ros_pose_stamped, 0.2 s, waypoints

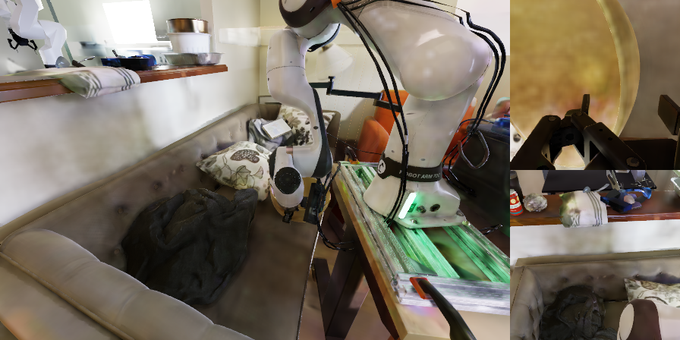R 246 -177 125, -12 -60 -79, 21 76 -61, 70. Camera 319 483 681, 10 -86 -50, -99 -12 0
pose: {position: {x: 0.2458, y: -0.1769, z: 0.1250}, orientation: {x: -0.119, y: -0.939, z: 0.322, w: 0.025}}
gripper: {position: 0.0699}

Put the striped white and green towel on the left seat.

pose: {position: {x: 0.2521, y: -0.1549, z: 0.1544}, orientation: {x: -0.119, y: -0.939, z: 0.321, w: 0.027}}
gripper: {position: 0.0701}
